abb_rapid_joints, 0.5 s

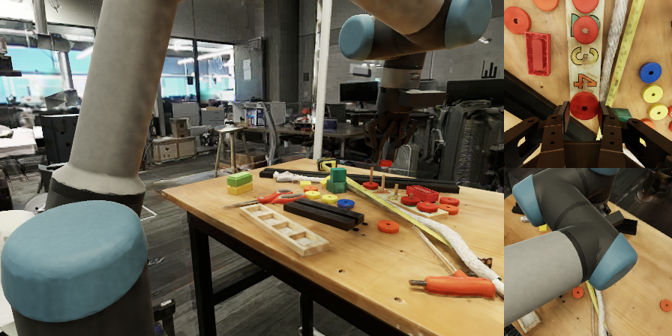R joints -194 -72 91 -110 -80 97, 635 26 101, 6 16 -99, -93 36 0, 33. Camera -40 -308 244, 62 75 -23, 77 -64 -3
MoveAbsJ [-193.8,-71.6,90.6,-110.3,-80.2,97.1], vmax, fine, tool0;
g_MoveTo 33.0;

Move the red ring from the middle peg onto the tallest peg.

MoveAbsJ [-190.4,-69.8,88.4,-110.2,-80.3,100.6], vmax, fine, tool0;
g_MoveTo 21.3;
